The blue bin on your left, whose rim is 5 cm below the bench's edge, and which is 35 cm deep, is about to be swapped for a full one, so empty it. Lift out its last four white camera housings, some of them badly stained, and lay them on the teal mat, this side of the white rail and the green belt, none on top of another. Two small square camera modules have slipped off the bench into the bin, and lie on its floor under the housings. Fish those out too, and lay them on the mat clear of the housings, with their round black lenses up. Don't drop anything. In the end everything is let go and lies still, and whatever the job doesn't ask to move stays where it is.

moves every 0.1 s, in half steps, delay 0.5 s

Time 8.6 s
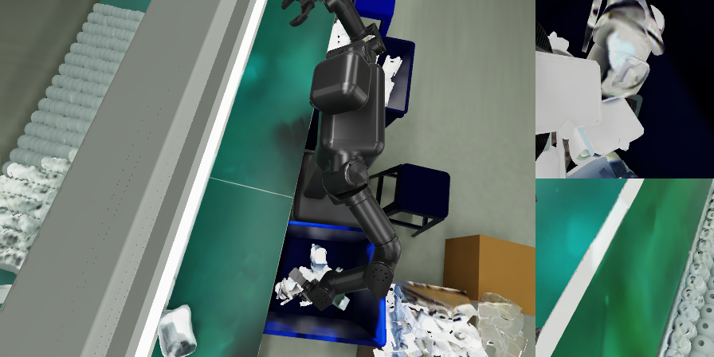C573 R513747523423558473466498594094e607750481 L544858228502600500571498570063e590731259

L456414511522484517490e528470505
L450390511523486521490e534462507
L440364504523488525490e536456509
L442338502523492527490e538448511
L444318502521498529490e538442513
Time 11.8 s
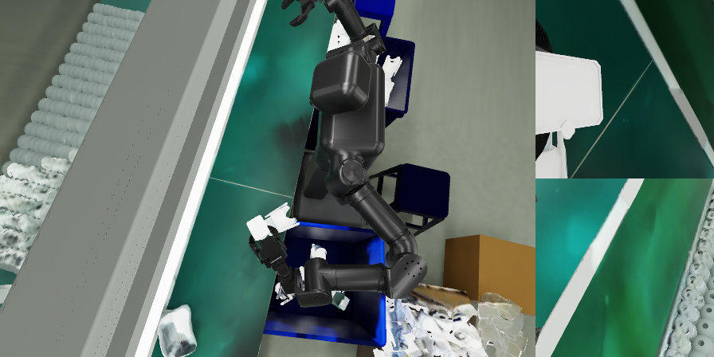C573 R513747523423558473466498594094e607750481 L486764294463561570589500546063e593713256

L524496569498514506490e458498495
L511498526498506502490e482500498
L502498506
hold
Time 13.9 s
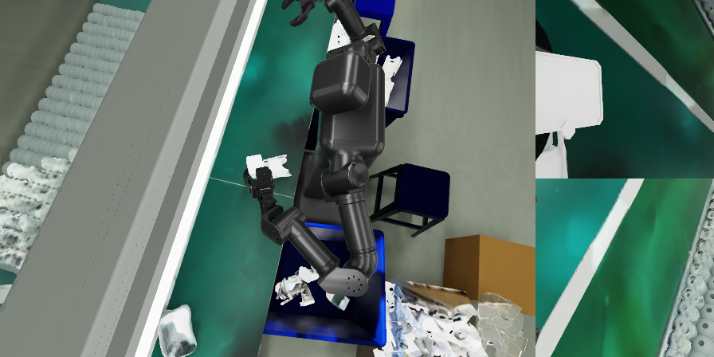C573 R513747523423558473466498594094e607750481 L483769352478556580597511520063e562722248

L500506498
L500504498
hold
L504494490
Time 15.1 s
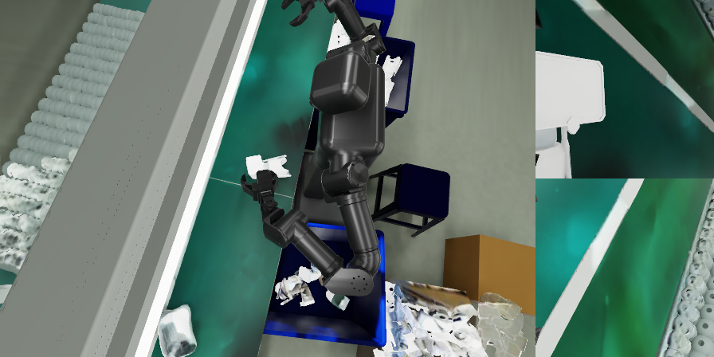C573 R513747523423558473466498594094e607750481 L484768349478556580598510520095e566723248

hold
L495512476496496498500e512500502
L489550408484484492500e548500509
L497600312471468479500e591492521
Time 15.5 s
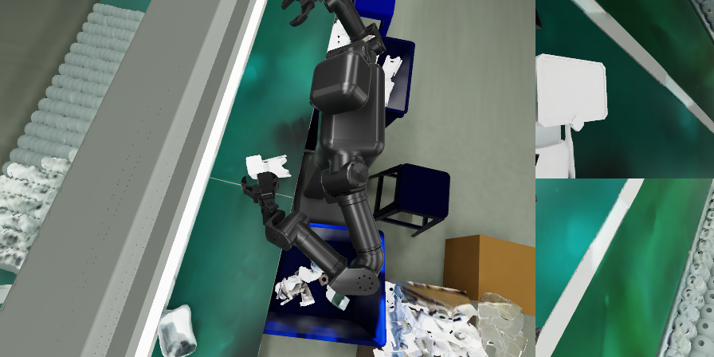C573 R513747523423558473466498594094e607750481 L485766347478556580597511520095e570724249

L542634223457454465500e623472535
L541586309471468475500e581476524
L592576282467464467500e585460532
L674574205451456449500e607434551
L636550280465462461500e577448538
L651510318469468465500e559444538
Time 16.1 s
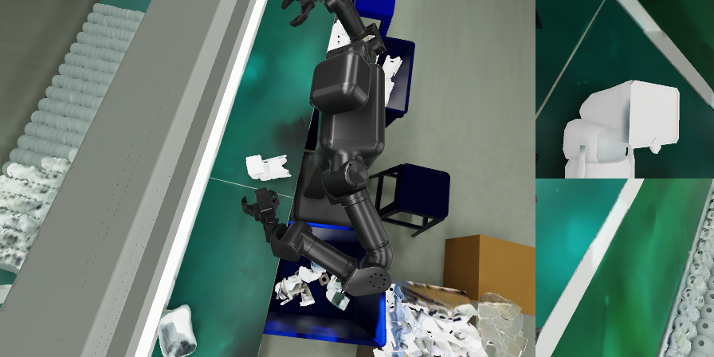C573 R513747523423558473466498594094e607750481 L486780321474570567595505532095e581722252

L689488309467468457500e561436546
L668478339471468463500e549444539
L568484438488486486500e518474516
L512494486
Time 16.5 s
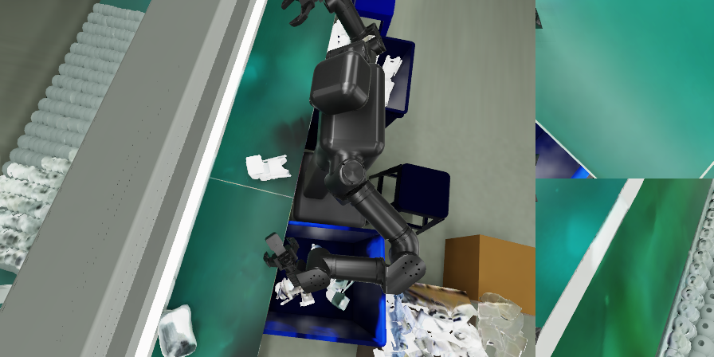C573 R513747523423558473466498594094e607750481 L508797272482591538582493556095e600714260

L500498498
hold
hold
hold
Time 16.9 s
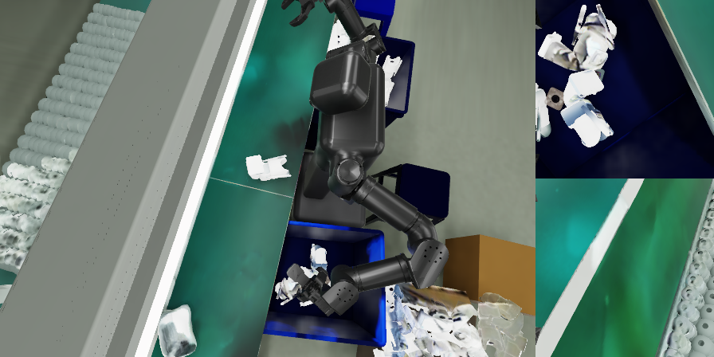C573 R513747523423558473466498594094e607750481 L538795241499598518568488573095e610704267

L502508498e500504500
L506532490500494500500e496514496
L513568480498488498500e490530492
L523600473498484496500e482544488
L535626473498482492500e476554485
L553644471494482486500e472560483
L567652474490486482500e466562485
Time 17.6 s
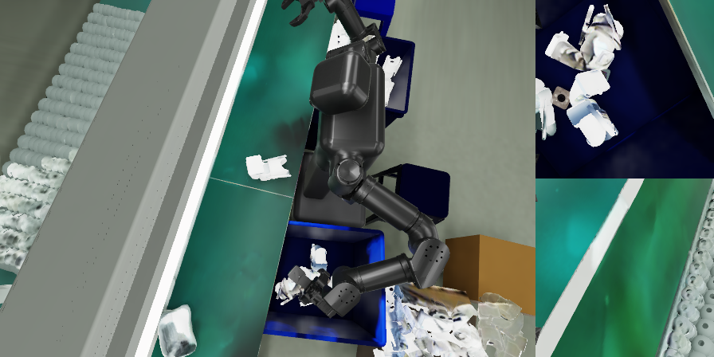C573 R513747523423558473466498594094e607750481 L539796240499598518566488574095e610704267

L581652474489490480500e464560485
L593642473485496476500e460558487
L599626467481502473500e460554489
L593602465481506475500e460548491
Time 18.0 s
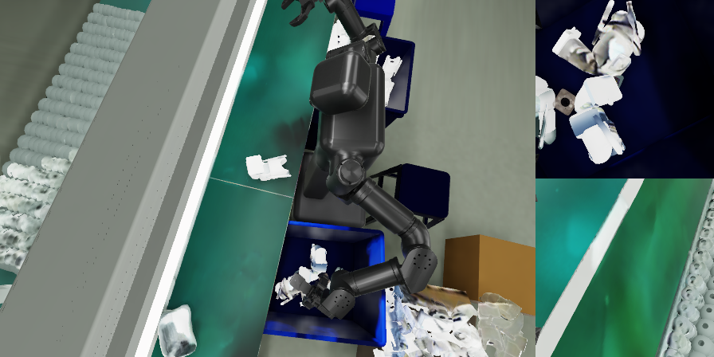C573 R513747523423558473466498594094e607750481 L545817233501599514557487581095e606712264

L585578460481510477500e464538493
L571554458481512479500e468530493
L553534465484510484500e476522495
L531520479490506490500e484514498
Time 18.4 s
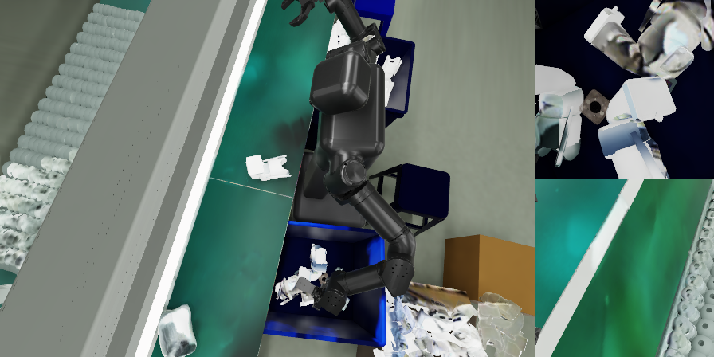C573 R513747523423558473466498594094e607750481 L561845226515599504551489585095e599724261

L512508492e494506500
hold
hold
hold
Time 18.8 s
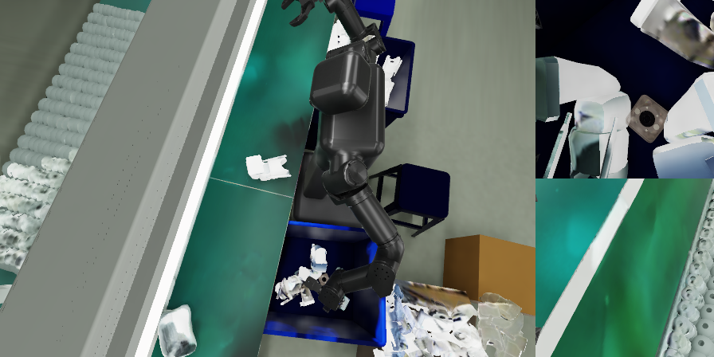C573 R513747523423558473466498594094e607750481 L577859218530595489555493583095e593731260

hold
L500514500
L504524498
L504518498
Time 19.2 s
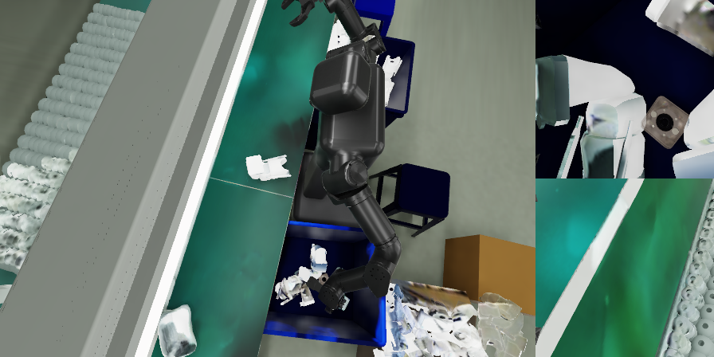C573 R513747523423558473466498594094e607750481 L580861216533593485556493583095e591732260

L506518498
L506522498500500502500
L508518498
L508516498
L504518496
L506518498
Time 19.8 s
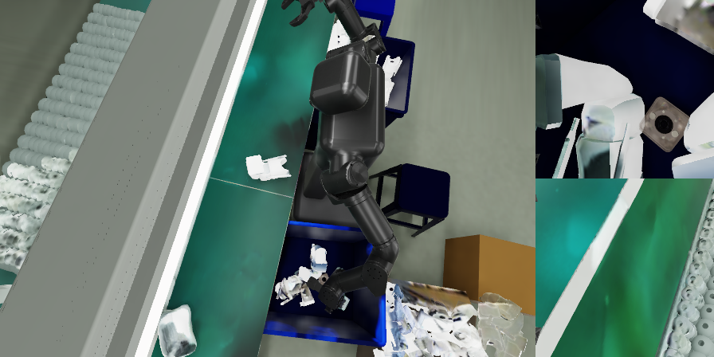C573 R513747523423558473466498594094e607750481 L581864215532593485556493582095e590735260

L504512498
L504506500500500500460
L502502500500500500460
L502500500500500500460
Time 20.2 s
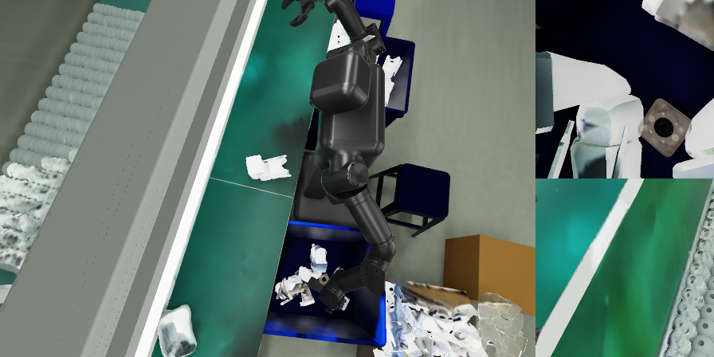C573 R513747523423558473466498594094e607750481 L582868215532594485556494582095e589738261

L500500500500500500460
L500500502500500500460
L502500502500500500460
L500500500500500500460
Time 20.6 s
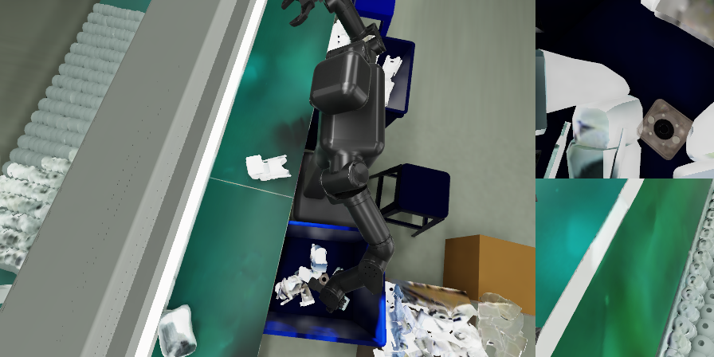C573 R513747523423558473466498594094e607750481 L582870215532594485556494582083e588739262

L500488500
L500476500
L500474498
L500474498
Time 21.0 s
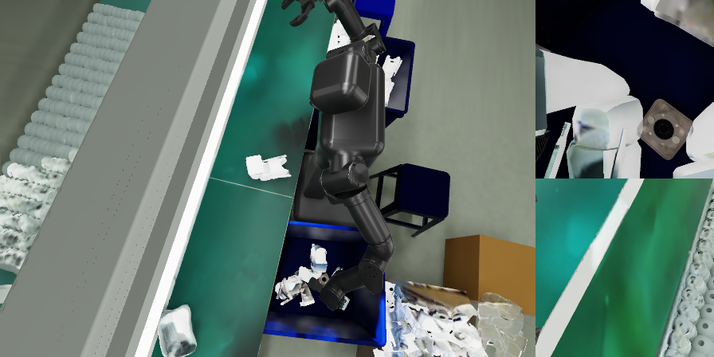C573 R513747523423558473466498594094e607750481 L582870215532594485556494582066e588739262

L500472498
L500474498
L498484498
L498494498
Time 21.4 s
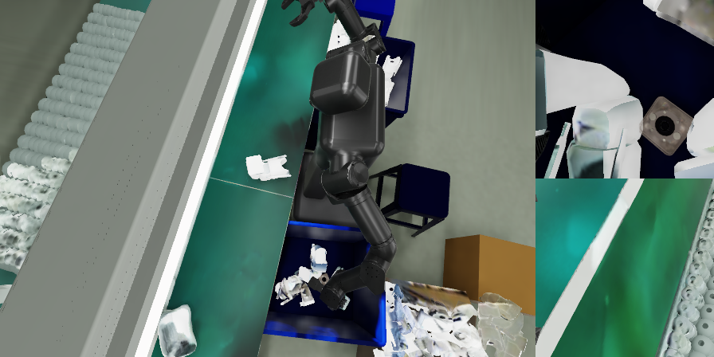C573 R513747523423558473466498594094e607750481 L582867215532594485556494582066e589737261

hold
hold
L500496502502496502490e504498500
L502490512508484506490e514492504
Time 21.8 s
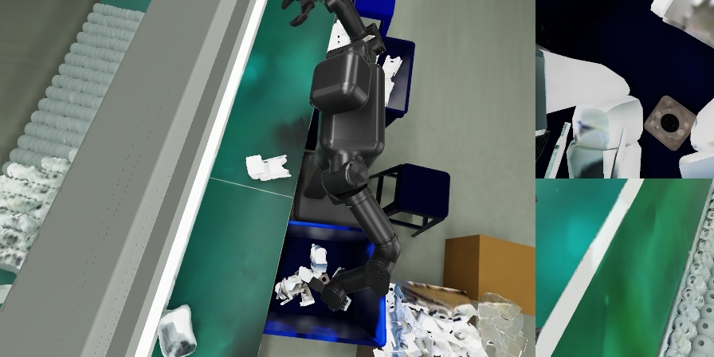C573 R513747523423558473466498594094e607750481 L582863215532594485556494582066e591733260

L501478522516470514490e528484509
L495458522521460525490e542476515
L484432508521454533490e549466519
L472404487519452539490e553456523
L459374463515456546490e555450526
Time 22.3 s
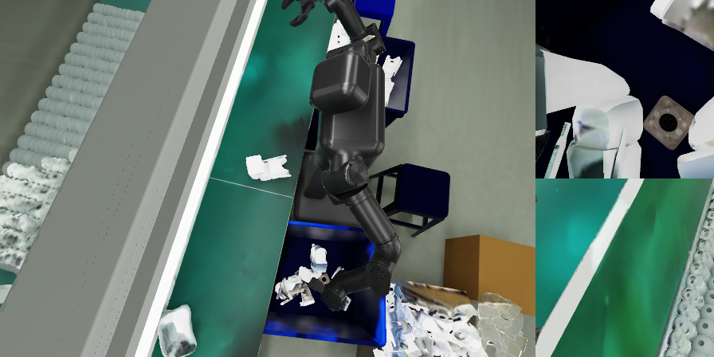C573 R513747523423558473466498594094e607750481 L582862216531594488554493584066e593732261

L456344441509462550490e555444530
L462322427503470550490e551440531
L470312425495478546490e545440531
L478322431491486540490e537444529
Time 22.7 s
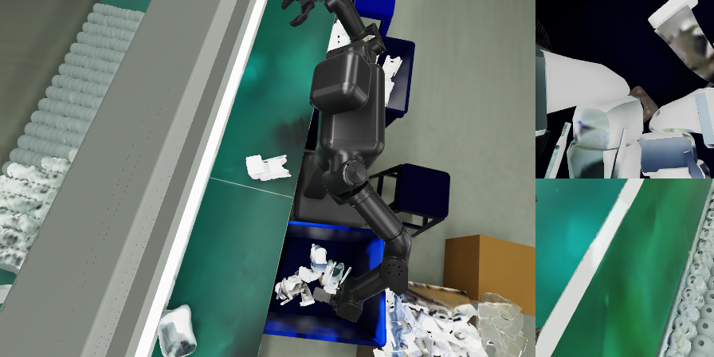C573 R513747523423558473466498594094e607750481 L580852221513599510530486595066e601727264

L485354450491492530490e525456523
L491408468492496518490e514472512
L498460486496498508490e506488506
L496490498
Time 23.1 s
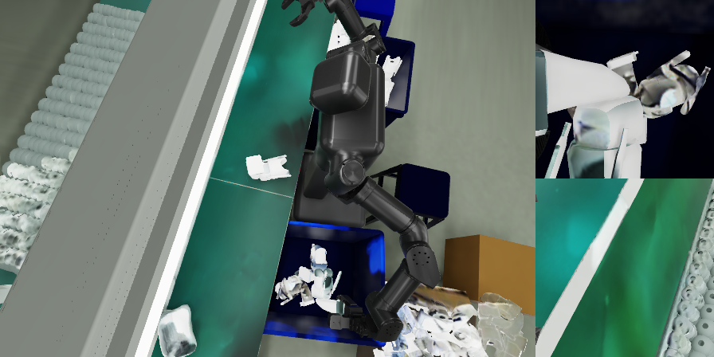C573 R513747523423558473466498594094e607750481 L571821211474595516510486598066e611717269

hold
hold
hold
hold
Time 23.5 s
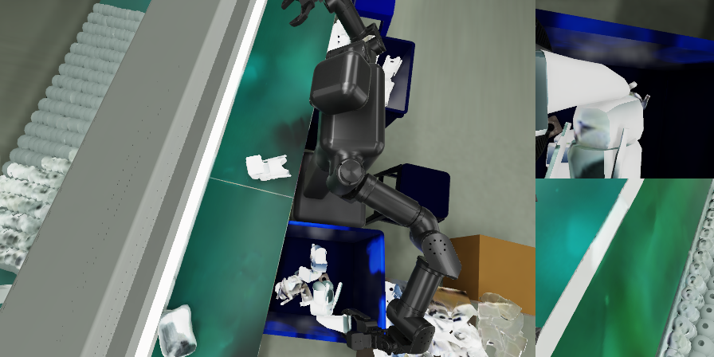C573 R513747523423558473466498594094e607750481 L568797202457590510506492600066e616709273

hold
L452490499498502512490e498510498
L338460506493506542490e492538498
L219406520488510576490e484568496
L299424521493510554490e486550496
L307388533492510556490e482554496
L301348539494504566490e480562499
L325352547494510560490e478554497
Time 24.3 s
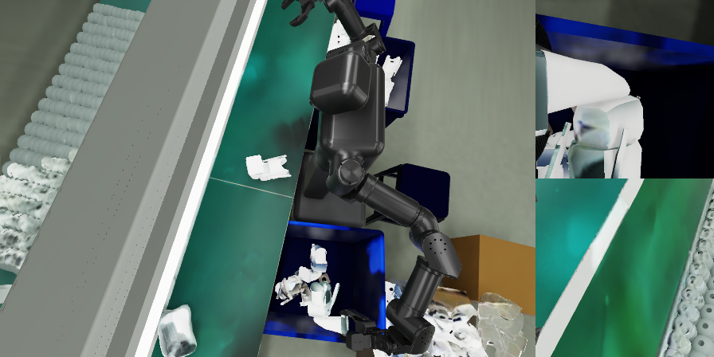C573 R513747523423558473466498594094e607750481 L561795202450586508507494600066e615711274

L431430522497504526490e488526500
L486484504500500506460
L498498500500500500460
L498498500498500500460
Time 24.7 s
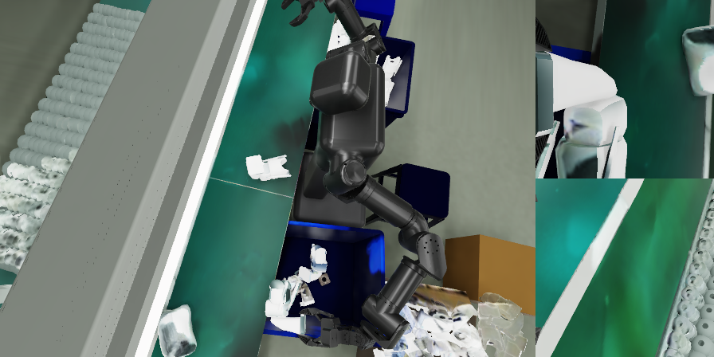C573 R513747523423558473466498594094e607750481 L517775206418557507512505599066e613721273

hold
L492498502500500502490e498500500
L478494511504498506490e498504498
L457490525512496512490e496506498
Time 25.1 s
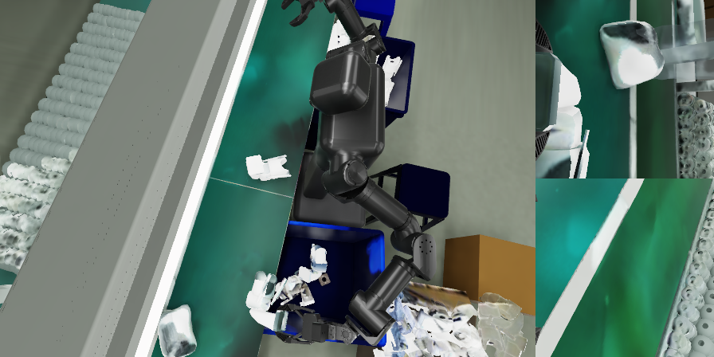C573 R513747523423558473466498594094e607750481 L502761211409541509513508599064e611727273

L437488542518496518490e494510498
L423488554523494521490e490514498
L414486566529492523490e490516498
L412488574537488523490e488516498
L414494582545486519490e488518498
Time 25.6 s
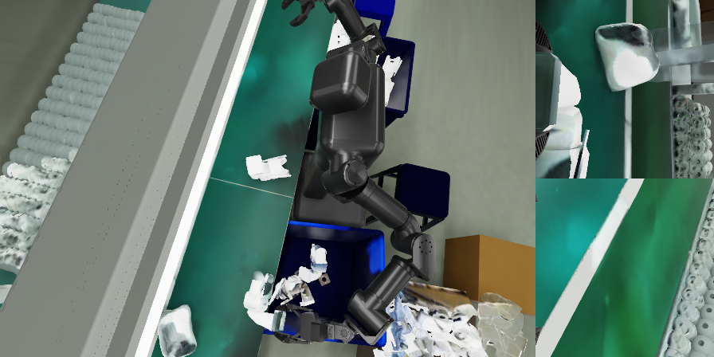C573 R513747523423558473466498594094e607750481 L499760212408538508511507599064e610727273

L418504590552488513490e486520498
L423514600556488508490e484520496
L431528610560488500490e486520498
L441540624564490494490e486520498
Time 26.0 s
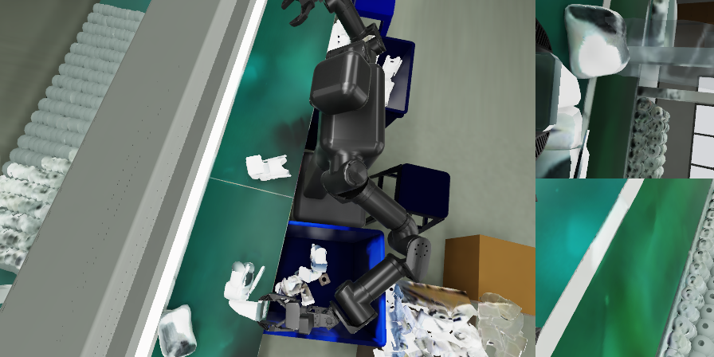C573 R513747523423558473466498594094e607750481 L484756221403522506504490599064e609730272

L454548635564494486490e486520500
L468556649565498478490e486520500
L482556660561504472490e486518500
L497552668557508468490e486516500
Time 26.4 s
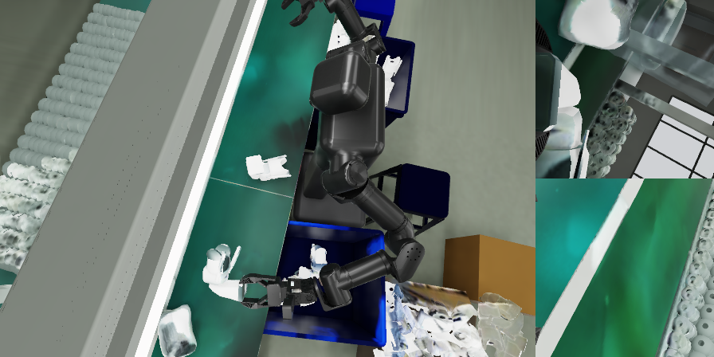C573 R513747523423558473466498594094e607750481 L468758237401513499493453588064e606733272

L512544664551512467490e488516500
L522534659545514469490e490514500
L528524641537516473490e490512500
L531514619529516477490e492510500
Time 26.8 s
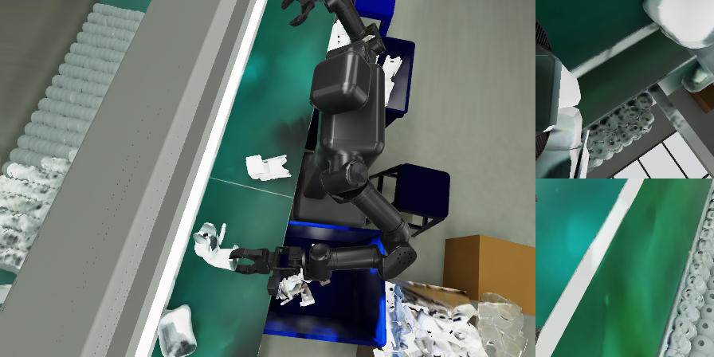C573 R513747523423558473466498594094e607750481 L460769263404526501479420557064e603737272

L526506591520514483490e494506500
L514500556512508490490e496504500
L505498526504504498490e498502500
L502498510
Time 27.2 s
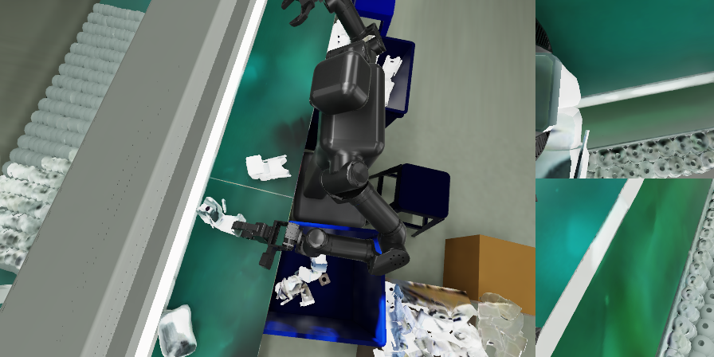C573 R513747523423558473466498594094e607750481 L463779294413545520461412529064e601740272

L500498506
L502498506
L502498506
L500498506
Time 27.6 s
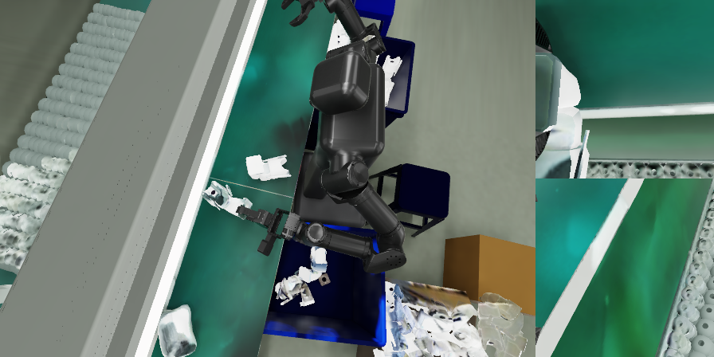C573 R513747523423558473466498594094e607750481 L468781309420551532453414521064e600741272

L500498504
hold
hold
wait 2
L500510500
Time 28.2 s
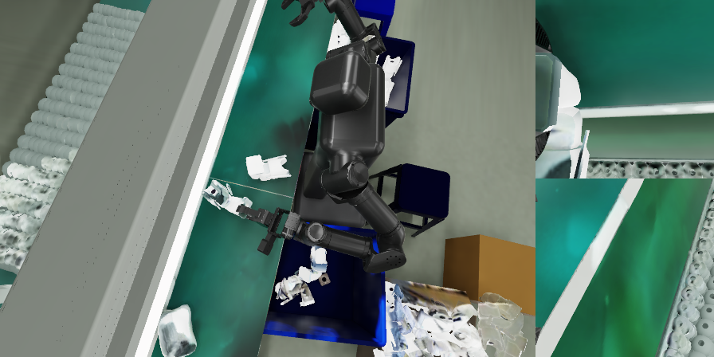C573 R513747523423558473466498594094e607750481 L468780309420551533454414521064e600741272

L500518500
L500524498
L500522498
L500516500
L500514500
L498514498
L498512496
L500508498
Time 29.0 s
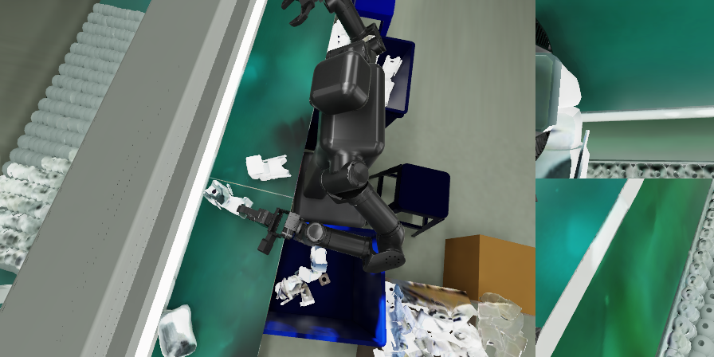C573 R513747523423558473466498594094e607750481 L468783310420551533454414521064e600742272

L500506498
L500506498500500500531
L500504498500500500531
L500502498500500498528
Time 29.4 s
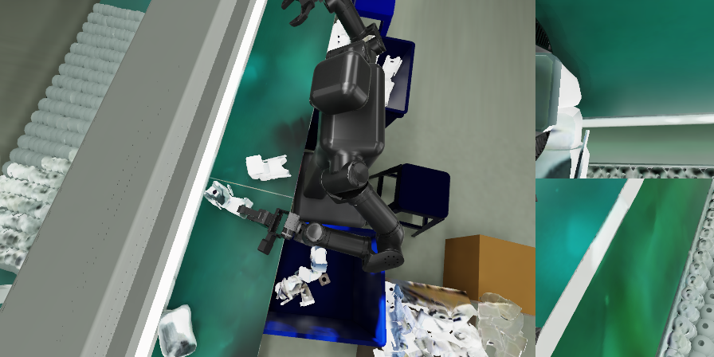C573 R513747523423558473466498594094e607750481 L468786310420551533454414521064e600742272

L500504498500498498514
L500504496
hold
hold
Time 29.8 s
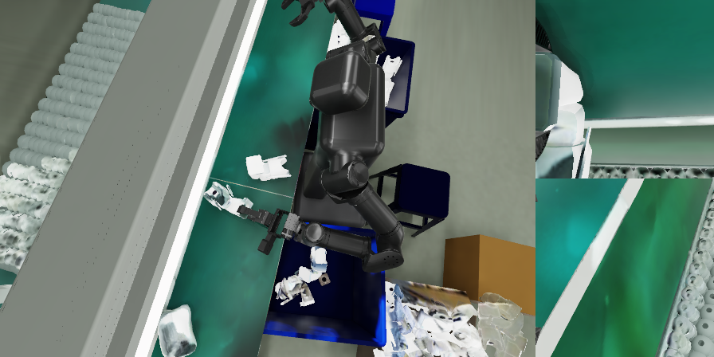C573 R513747523423558473466498594094e607750481 L468786310420550533454414521073e600742272

hold
L510496496
L518490492
L514490492
